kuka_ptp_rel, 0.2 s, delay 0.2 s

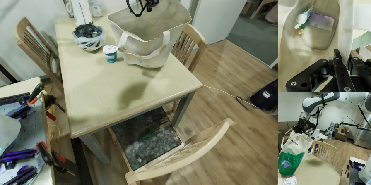R joints 1 22 4 -94 24 129 4, 717 133 367, 21 37 -90, 15 90 40, 12. Camera 361 -421 590, 31 55 -78, 87 -49 0

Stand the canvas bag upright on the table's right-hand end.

PTP_REL {A1 2.88, A2 -0.41, A3 -1.61, A4 0.31, A5 -6.05, A6 -5.28, A7 5.15}
GRIP(0.1)
